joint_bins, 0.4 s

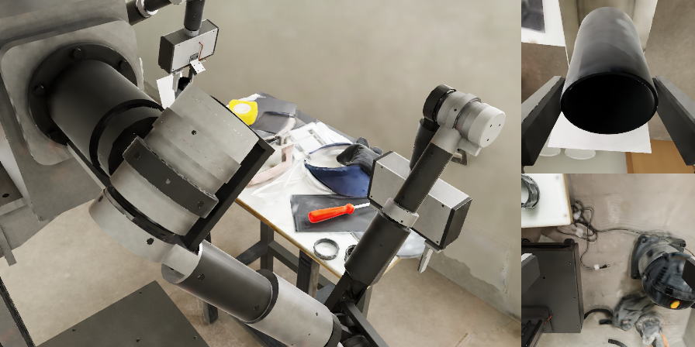R joints 127 -74 -83 -107 15 145 -2, 397 -421 166, 0 0 -100, -2 -100 0, 82. L joints -131 -73 149 -115 -48 134 5, 411 318 181, -6 30 -95, -98 -18 1, 46. Camera -158 -720 795, 49 61 -62, 78 -63 0

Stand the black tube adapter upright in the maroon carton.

128 128 128 128 128 128 128 255 130 130 129 129 131 125 130 0
